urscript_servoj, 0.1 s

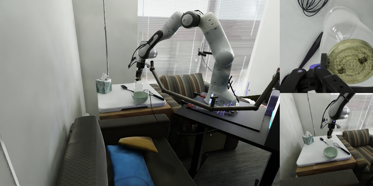R joints 14 33 -5 -108 11 148 -27, 666 105 167, 14 7 -99, -45 89 0, 65. Camera -276 1161 584, 61 -70 -36, -75 -66 1
servoj([0.2360, 0.5705, -0.0895, -1.8821, 0.1975, 2.5840, -0.4689])
rq_move(65)

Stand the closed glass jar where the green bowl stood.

servoj([0.2758, 0.5487, -0.1040, -1.8227, 0.1760, 2.5035, -0.4157])
rq_move(178)
